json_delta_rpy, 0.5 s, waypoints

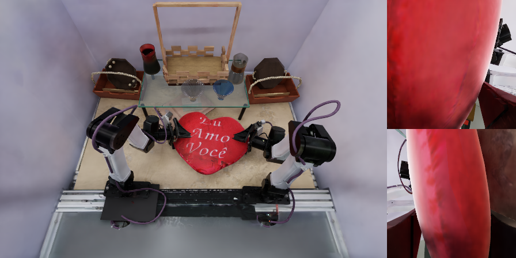R 239 -170 59, 45 85 -25, -14 -21 -97, 72. L 240 51 53, 28 -91 -32, 11 -30 95, 80. Camera -144 12 857, 48 1 -88, 4 -100 1

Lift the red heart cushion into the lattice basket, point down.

{"right": {"position": {"x": -44.1, "y": 54.4, "z": 21.1}, "rotation": {"roll": -3.6, "pitch": -5.3, "yaw": 9.0}, "grip": 0.37}, "left": {"position": {"x": -50.2, "y": 49.8, "z": 23.2}, "rotation": {"roll": 0.8, "pitch": -5.9, "yaw": -0.4}, "grip": 0.43}}
